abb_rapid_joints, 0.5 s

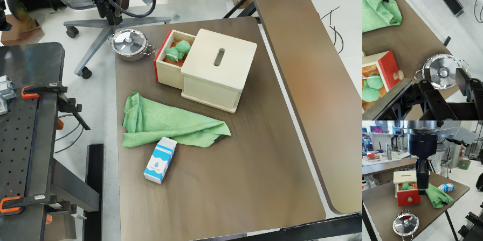R joints 16 20 13 -126 -12 145 -14, 483 270 179, 1 -3 -100, -79 61 -3, 40. Camera 613 -237 624, 3 46 -89, 100 -6 0
MoveAbsJ [16.2,19.9,13.0,-126.1,-11.9,145.2,-13.5], vmax, fine, tool0;
g_MoveTo 39.5;

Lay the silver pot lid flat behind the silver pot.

MoveAbsJ [18.7,31.9,14.1,-114.2,-13.7,144.7,-16.9], vmax, fine, tool0;
g_MoveTo 40.3;
